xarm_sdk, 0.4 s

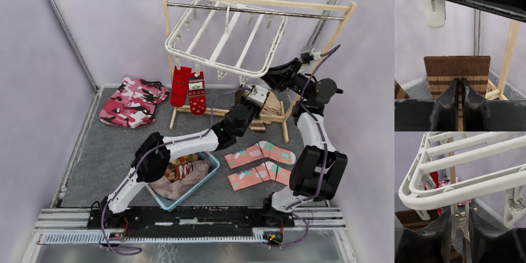R 392 -248 418, 53 82 23, 84 -54 -2, 18. L 376 -254 316, 82 -53 20, -54 -84 -4, 2. Camera -193 1 891, 57 -2 -82, -1 -100 2
right.set_servo_cartesian([392.1, -248.2, 417.6, -3.9, -76.5, -118.8])
right.set_gripper_position(182)
left.set_servo_cartesian([376.5, -253.6, 316.0, -10.8, -78.1, 158.0])
left.set_gripper_position(22)

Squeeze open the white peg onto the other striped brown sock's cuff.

right.set_servo_cartesian([392.1, -247.9, 417.6, -3.9, -76.5, -118.8])
right.set_gripper_position(0)
left.set_servo_cartesian([384.2, -237.9, 332.5, -5.5, -77.2, 151.7])
left.set_gripper_position(0)
